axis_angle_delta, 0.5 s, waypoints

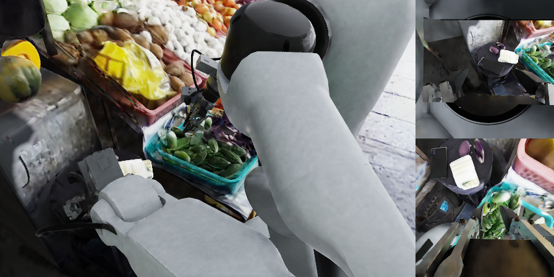R 389 -39 24, 43 33 -84, 60 -80 0, 37. L 294 340 138, 76 -21 -61, -27 -96 -2, 98. Camera -181 541 687, 48 -58 -66, -77 -63 0

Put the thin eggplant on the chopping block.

right position: -11.4 -16.8 -1.6; rotation: 0.05 -0.09 -0.99 13.8; gripper: 3.6
left position: 0.0 0.0 0.0; rotation: -0.78 0.63 -0.02 0.1; gripper: 9.8
